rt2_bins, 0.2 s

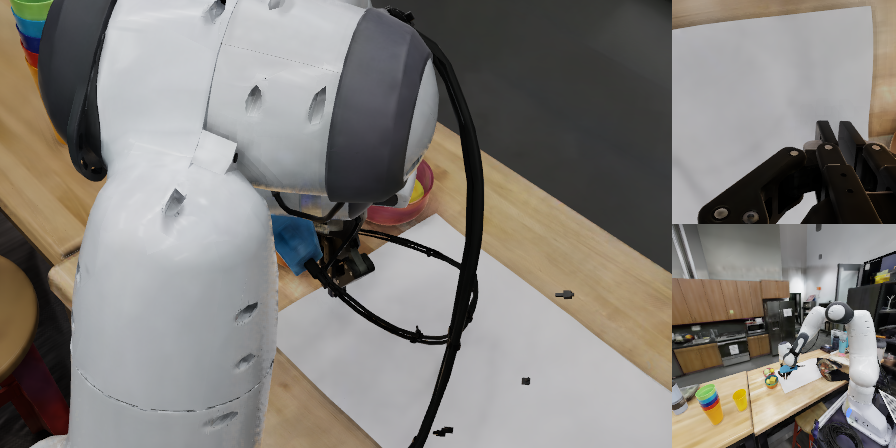R 457 208 70, 0 0 -100, 34 94 0, 12. Camera -161 -266 965, 56 42 -71, 60 -80 0

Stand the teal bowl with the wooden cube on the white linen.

0 136 141 144 128 128 128 190
